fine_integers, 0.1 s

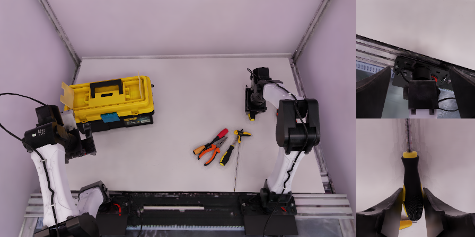R 400 -299 35, 34 -2 -94, -6 -100 0, 31. L 131 360 196, 32 10 -94, 31 -95 0, 88. Camera -172 -7 975, 50 3 -87, 1 -100 -3
40037,-29895,3500,30815,-878,5464,3083,13102,36014,19623,-30113,-4777,-5187,8784

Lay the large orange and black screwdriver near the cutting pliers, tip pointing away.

40001,-29223,2053,31051,-413,5652,0,13113,36012,19639,-30113,-4777,-5188,8844
